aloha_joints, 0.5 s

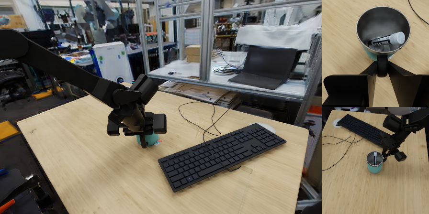R joints -5 128 84 -18 -22 -36, 509 17 89, 46 33 -83, 58 -81 1, 16. Camera 212 -351 430, 66 59 -47, 63 -77 -9
[-0.090, 2.234, 1.462, -0.316, -0.376, -0.623, 0.18]

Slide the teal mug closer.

[-0.089, 2.241, 1.471, -0.330, -0.376, -0.622, 0.40]
